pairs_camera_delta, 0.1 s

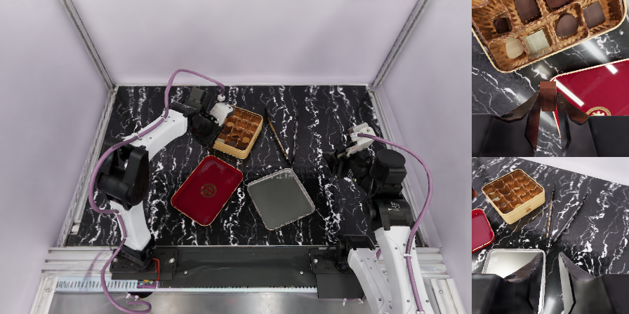R 264 -12 815, -41 -62 67, 91 -36 22, 22. L -91 -52 1011, 35 16 92, 69 62 -37, 19. Camera 938, 0 -52 -86

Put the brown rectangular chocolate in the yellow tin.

R: position x=+0 y=+0 z=+0 rotation rx=+0.0 ry=-0.1 rz=-0.1 grip=-1 | L: position x=+8 y=-55 z=+17 rotation rx=+3.8 ry=-2.6 rz=-9.0 grip=-6
